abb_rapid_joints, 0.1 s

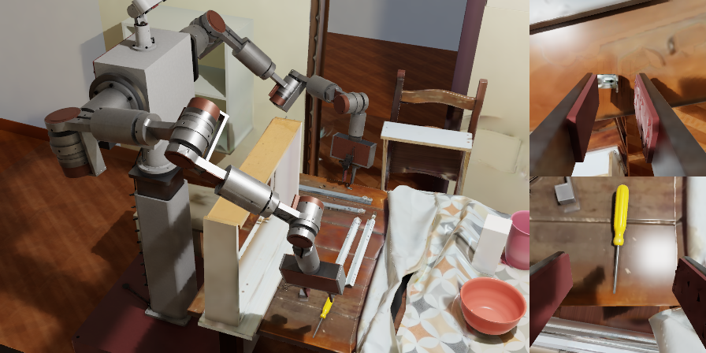R joints 9 83 -63 -48 -7 -48 92, 652 -342 131, 9 38 -92, 100 -4 9, 60. L joints -130 -70 137 -78 -50 91 64, 574 344 36, -3 -17 -98, -98 22 -1, 23. Camera 906 -1477 1296, -28 78 -56, 94 34 0
T_ROB_R: MoveAbsJ [9.2,82.5,-63.0,-48.2,-7.5,-47.9,92.0], vmax, fine, tool0;
T_ROB_R: g_MoveTo 59.9;
T_ROB_L: MoveAbsJ [-130.5,-70.2,137.2,-77.9,-49.9,90.9,64.4], vmax, fine, tool0;
T_ROB_L: g_MoveTo 22.6;

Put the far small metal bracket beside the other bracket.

T_ROB_R: g_MoveTo 59.3;
T_ROB_L: MoveAbsJ [-129.8,-70.6,137.4,-76.6,-49.2,89.6,65.1], vmax, fine, tool0;
T_ROB_L: g_MoveTo 16.9;
